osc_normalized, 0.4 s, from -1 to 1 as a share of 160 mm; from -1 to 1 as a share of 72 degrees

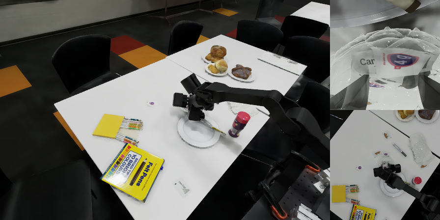R 642 40 34, 57 -33 -75, 60 80 10, 40. Camera 248 531 592, 54 -46 -71, -60 -80 7

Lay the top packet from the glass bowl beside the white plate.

[0.033, 0.016, 0.111, 0.011, -0.037, 0.001, 0.08]
